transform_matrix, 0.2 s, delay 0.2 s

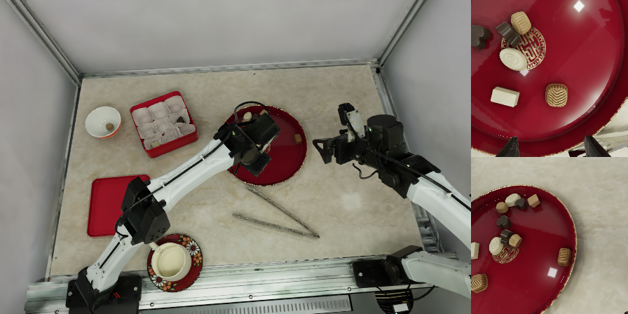R 351 -248 183, 66 40 -63, 36 -91 -20, 90. L 334 -39 98, 21 -23 -95, -72 -70 1, 50. Camera -10 37 927, 40 -2 -92, -6 -100 0
right matrix: 0.660 0.362 0.658 0.351 0.095 -0.909 0.405 -0.248 0.745 -0.204 -0.635 0.183; gripper: 0.090
left matrix: 0.664 -0.717 0.213 0.334 -0.679 -0.697 -0.228 -0.039 0.312 0.007 -0.950 0.098; gripper: 0.050

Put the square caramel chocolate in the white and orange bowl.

right matrix: 0.659 0.362 0.659 0.351 0.095 -0.909 0.405 -0.248 0.746 -0.204 -0.634 0.183
left matrix: 0.667 -0.720 0.193 0.328 -0.692 -0.694 -0.198 -0.045 0.276 -0.001 -0.961 0.074
